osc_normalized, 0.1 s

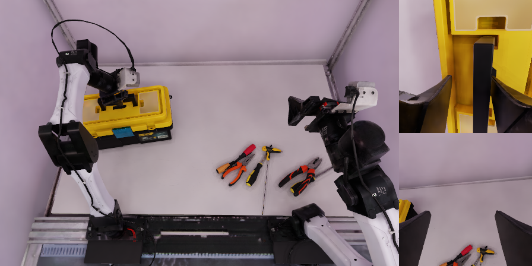R 233 -256 426, 99 11 -1, 11 -97 -21, 89. L 418 303 210, 25 -46 -85, -97 -13 -21, 50. Camera -172 -7 975, 50 3 -87, 1 -100 -3

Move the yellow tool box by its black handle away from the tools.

[0.000, 0.000, 0.000, 0.000, 0.000, 0.000, -1.00, 0.061, 0.009, 0.028, 0.018, -0.056, 0.005, -0.13]
